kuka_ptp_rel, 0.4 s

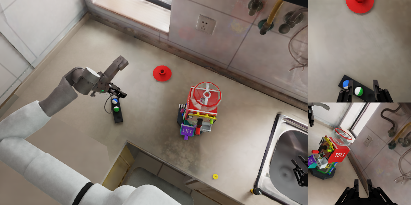R joints 125 105 -123 -97 59 -29 58, 411 -339 326, 56 83 -8, 71 -42 56, 16. L joints -47 89 45 -110 -103 66 11, 418 376 141, 40 -19 -90, -28 -96 8, 41. Camera 99 26 1024, 36 19 -91, 47 -88 0

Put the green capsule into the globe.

L: PTP_REL {A1 5.02, A2 4.48, A3 5.34, A4 -4.47, A5 0.94, A6 -2.52, A7 2.75}
L: GRIP(42.3)
